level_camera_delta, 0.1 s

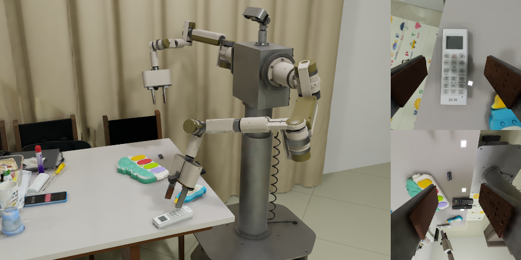R -193 595 2083, 11 95 -30, 94 -1 34, 50. L -83 785 1361, -34 91 -23, -55 0 84, 73. Camera 871, 0 34 94, 100 0 0

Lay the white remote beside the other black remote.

R501500498500500500499 L501501502500500500499
